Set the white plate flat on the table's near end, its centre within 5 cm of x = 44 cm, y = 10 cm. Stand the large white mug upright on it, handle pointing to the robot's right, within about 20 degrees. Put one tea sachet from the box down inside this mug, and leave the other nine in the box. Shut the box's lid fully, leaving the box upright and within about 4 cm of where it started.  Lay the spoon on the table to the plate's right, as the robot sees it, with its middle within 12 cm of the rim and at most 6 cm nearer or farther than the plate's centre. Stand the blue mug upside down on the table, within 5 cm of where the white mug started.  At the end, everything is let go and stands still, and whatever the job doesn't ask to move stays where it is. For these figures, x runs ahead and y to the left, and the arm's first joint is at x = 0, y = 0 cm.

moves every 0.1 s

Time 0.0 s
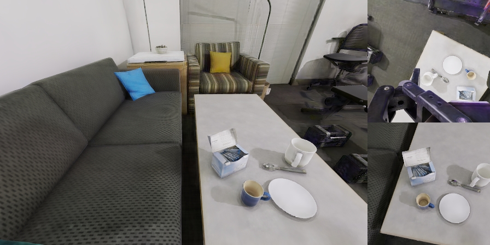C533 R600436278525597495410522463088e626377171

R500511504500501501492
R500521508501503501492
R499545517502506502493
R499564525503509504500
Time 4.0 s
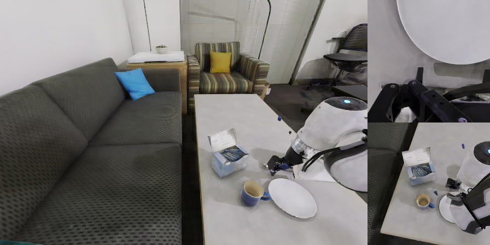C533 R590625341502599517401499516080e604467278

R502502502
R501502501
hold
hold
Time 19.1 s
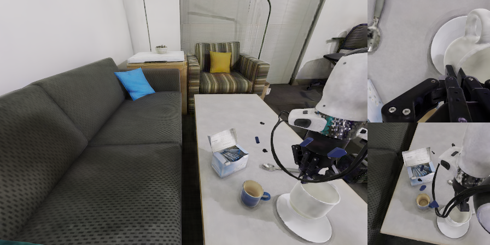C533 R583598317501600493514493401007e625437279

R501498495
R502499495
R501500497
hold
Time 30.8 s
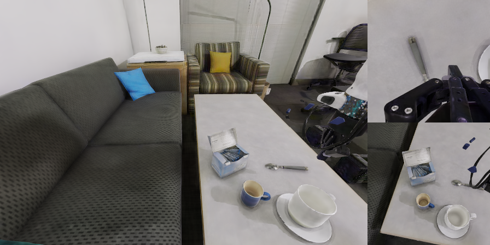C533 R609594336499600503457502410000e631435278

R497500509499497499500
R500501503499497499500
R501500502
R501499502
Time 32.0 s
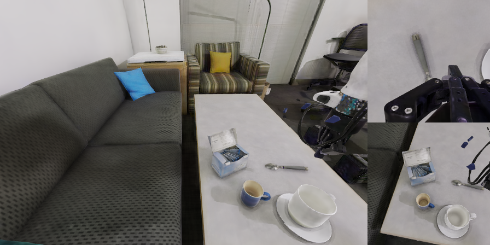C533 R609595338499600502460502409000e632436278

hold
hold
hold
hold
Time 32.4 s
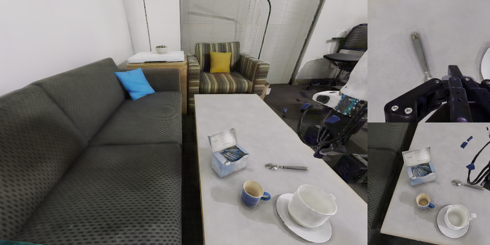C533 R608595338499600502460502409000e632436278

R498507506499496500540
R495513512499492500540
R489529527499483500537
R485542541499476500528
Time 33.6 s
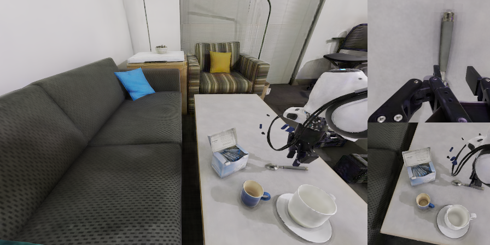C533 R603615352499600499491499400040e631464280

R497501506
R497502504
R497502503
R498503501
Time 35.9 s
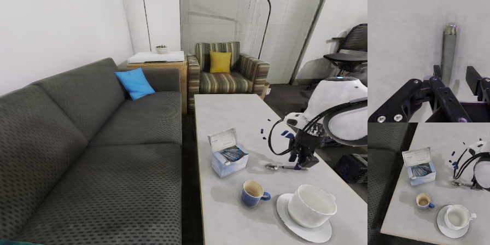C533 R607621351502600499490499401040e630470279

R496523504502502502500
R496517505
R496512505e492514497
R496507506e493510498
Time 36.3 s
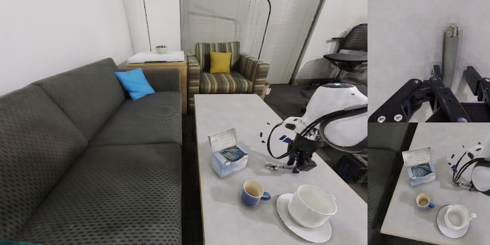C533 R607625351501600499489499401040e630475278

R497504505
R497503505
R497504503
R498504502501501501460
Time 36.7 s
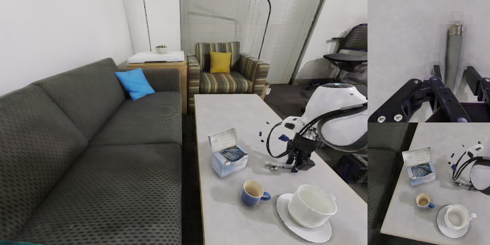C533 R606626352501600500488500401039e628475278

R499504501500501501460
R499502501500500500463
R499501501500500500472
R499501499500500500482
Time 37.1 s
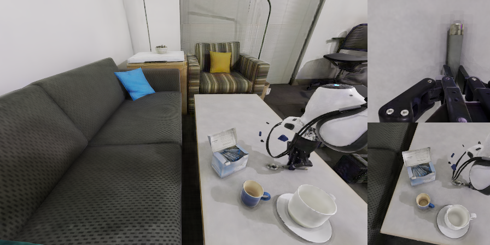C533 R606626353500600500488500401014e628476277

R500501498500500500486
R500501498500500500486
R500501498500500500486
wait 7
R500489498
R500478497
R500452496
R500426494
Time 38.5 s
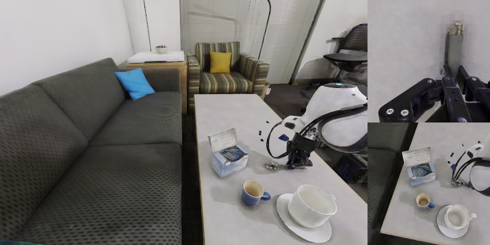C533 R605623353499600502489502401014e628472278

R504404489
R509390481497501498490
R520404456497512498490
R527423433497523499490
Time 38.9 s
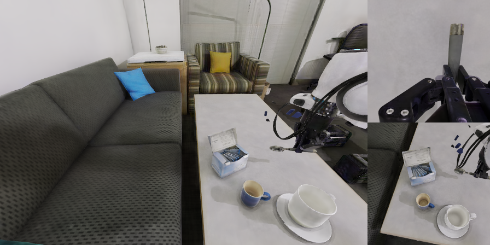C533 R605603355499600503486503401014e631452280

R534449411497532499490
R538468398497537500490
R537478395497539500490
R535482399498540500490
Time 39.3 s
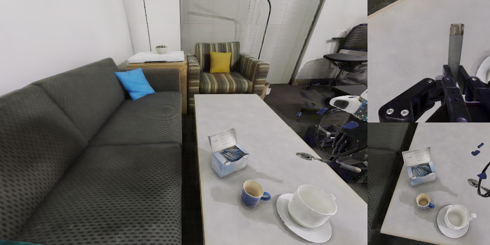C533 R616596331499600502454501411014e633434278

R526500416498534499490
R518518433498527499490
R506539459499517499490
R498556480499510500490
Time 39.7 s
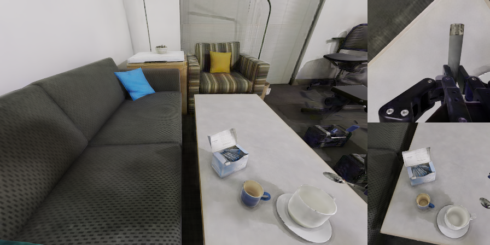C533 R626603308501600500429501429014e628435279

R494559493500505500490
R494556502
R495543506
R495531508
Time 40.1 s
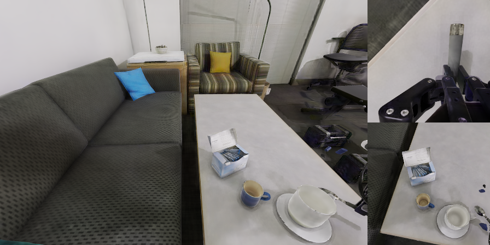C533 R625618305501600500428500431014e626450281

R495522508
R495517508
R495514506
R494514505
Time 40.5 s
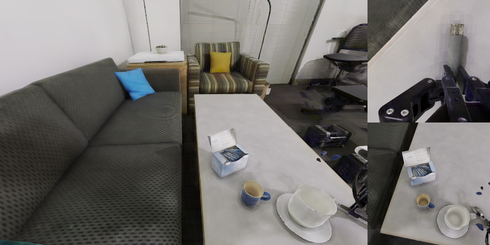C533 R626624306501600501428501431014e626456281

R494509504
R494505503
R494502503
R494500503
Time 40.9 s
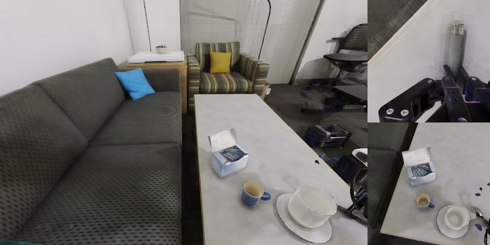C533 R626626307501600501428501430014e626458281

R494498503499502501520
R494498502499502501520
R494498501499502501520
R495498500499501501512
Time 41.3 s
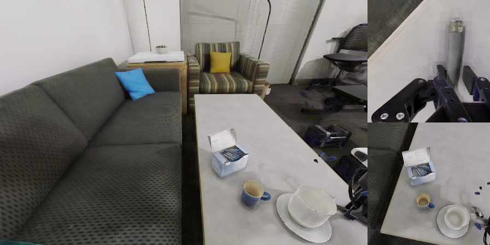C533 R625626307500600502427501431033e626459281

R497498499
R499498499
R500498499
R501498499
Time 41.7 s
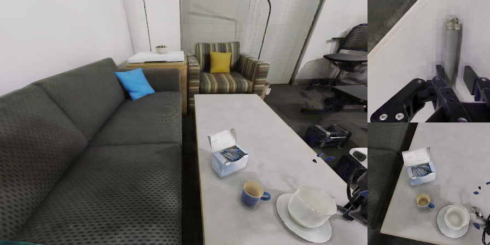C533 R624626307500600501427501432034e626459281

R501498500
R501498500
R501497500
R500498500
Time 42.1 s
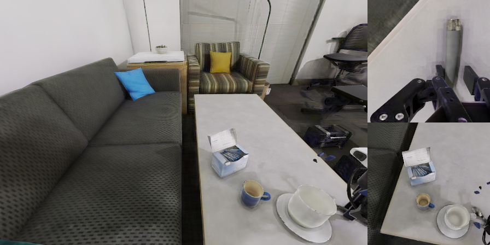C533 R624626307500600501427501432034e626458281

R500498499
R499499498
R499499498
R500499498
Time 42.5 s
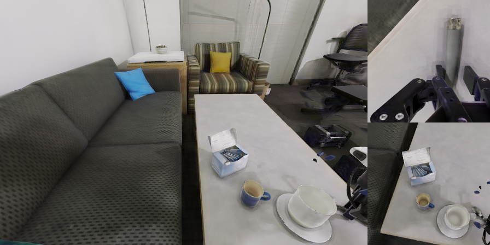C533 R624626308500600501427500432034e626458281

R500499498
R500499498
hold
hold
hold
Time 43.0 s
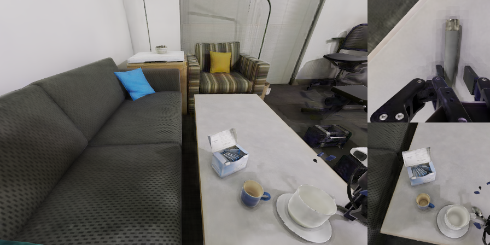C533 R624626307500600500427500432034e626458281

hold
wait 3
R500491498
R500481496
R500461495
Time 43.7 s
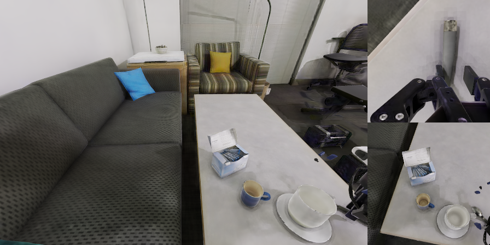C533 R624623306500600500427500432034e626455281

R500445495
R500425495
R500411494
R486411502500496498475
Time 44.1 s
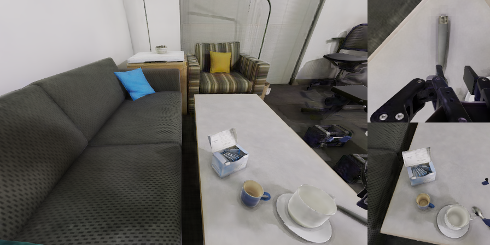C533 R623605307499600501428500431032e626439279

R473417510500492498475
R452442525501486497478
R436466536501481497488
R427486544502478496500
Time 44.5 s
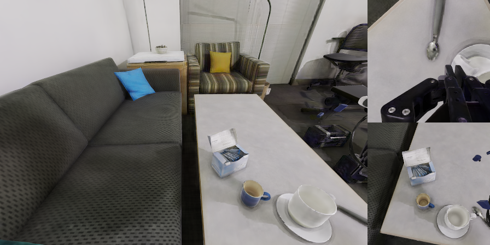C533 R609587314500600502438502422009e621421274

R425499550502477496500
R426506556503477496500
R427510560504477497500
R428513562504477498500
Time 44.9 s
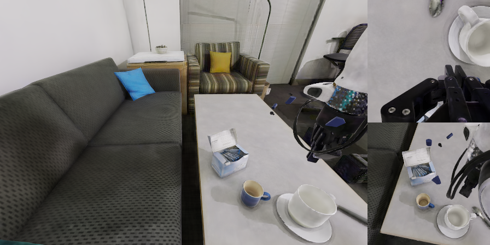C533 R586583327503600504458505409009e611423274

R427516562504477499500
R426518563504478499500
R424519563505478499500
R424522562505477499500
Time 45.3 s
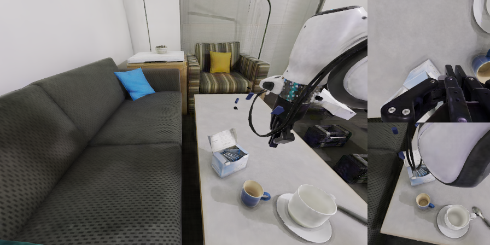C533 R565583343502600508480509402009e605431276

R424525560505476499500
R441539548504483500500
R457553538503490500500
R475556525502496501500
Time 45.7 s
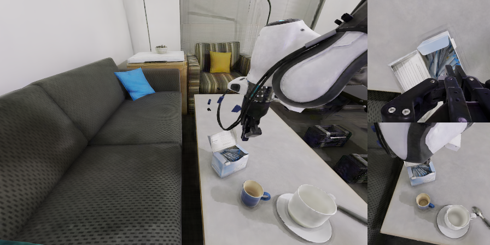C533 R550586353502599511497511401009e599444277

R486553517
R491539512
R492525510
R491514508
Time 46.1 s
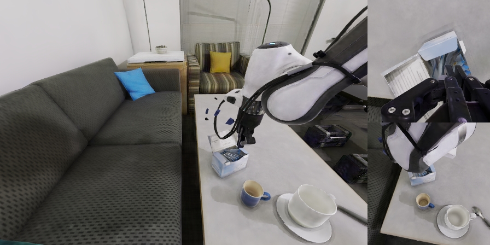C533 R548597356501599511498511401009e598457277

R490509506
R491507505
R494504505
R497502505
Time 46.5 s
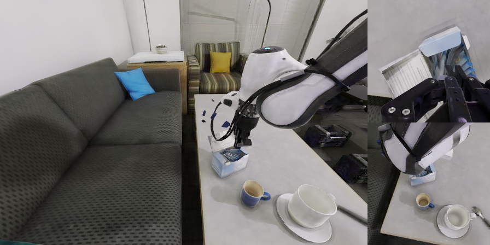C533 R546600357501599512499512401009e597460276

R500500503
R501499502
R501498500
R502499499
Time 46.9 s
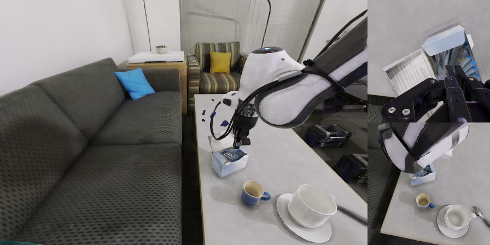C533 R546600358500599513498513401009e597461276

R502499498
R502499498
R502499498
R502499498
R502499498
R502499498
R501499498
R501499498
R500498499
R500498500
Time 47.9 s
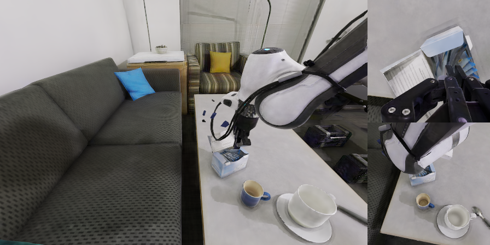C533 R546600357500599512498512401009e597461276

R500497500
R500497500
R500502502
R501507503500499500500
R501512504
R500516506500498500500
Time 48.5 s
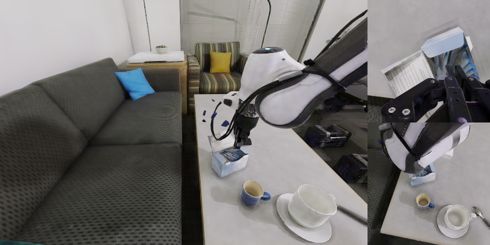C533 R546600358500599512499512401009e597461276

R499515506
R498514506
R497511506
R497509506
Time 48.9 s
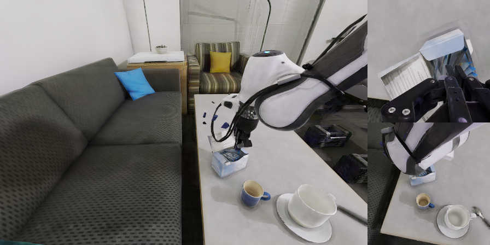C533 R547602357501599512500512401009e597463276

R497511507
R497513507
R496515507
R495514508
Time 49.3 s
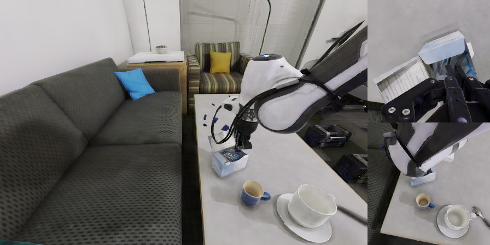C533 R548604357501599511500511401009e597465276

R494513508
R494512509
R494512509
R495512509
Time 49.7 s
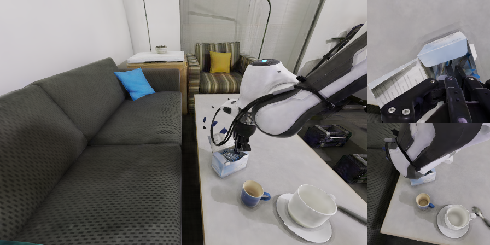C533 R547607358501599511501511401009e596469275

R495509508
R495507507
R496507505
R496507504
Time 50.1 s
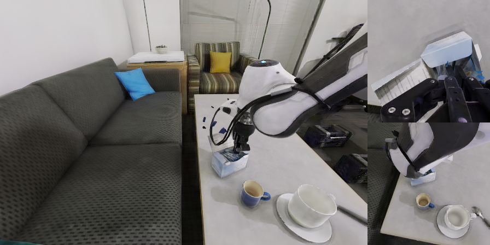C533 R547608359501599512501512401009e596470275

R496507503500501501491
R496506502500501501491
R496506502500501501493
R496506500
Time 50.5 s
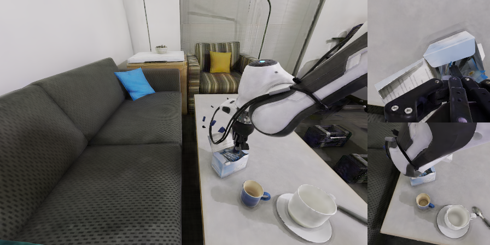C533 R547608360501599512500512401000e596472274

R496506499
R496506499
R497506498
R497506498
R497506498
R497506498
R497506498
R497506498
R497506498
R496506498
R497506498
R497503498
R496499497
R496495497
R496492496
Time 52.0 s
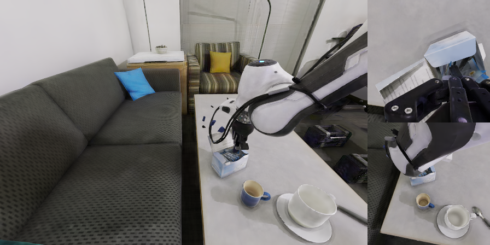C533 R547608360501599512500512401000e596472274

R497490497500500501514
R497488497500500501510
R498488498500500501508
R499488499
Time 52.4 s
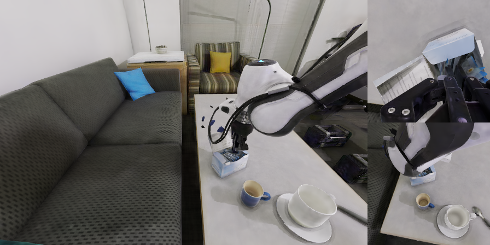C533 R546607359501599511500511401010e596472274

R500488500
R501488500
R501488500
R502490499
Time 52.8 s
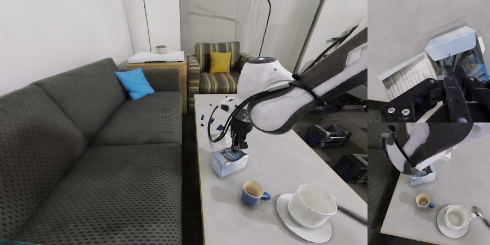C533 R545605360500599512500512401010e596470275

R503494497
R504499496
R504503496
R502504498
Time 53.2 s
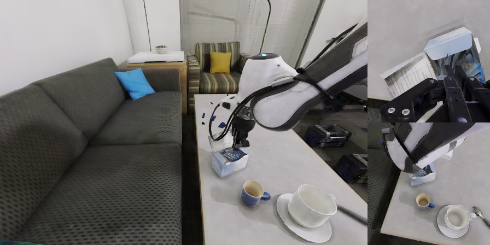C533 R546604359500599511500511401010e597467275

R501503500
R500501502
R499500503
R500500503
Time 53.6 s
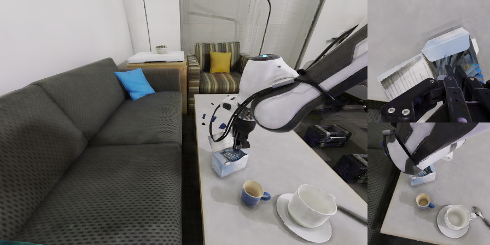C533 R546604359500599511499511401010e597467275

R500500503
R500501503
R500501503
R499501502
R499501502
R499501502
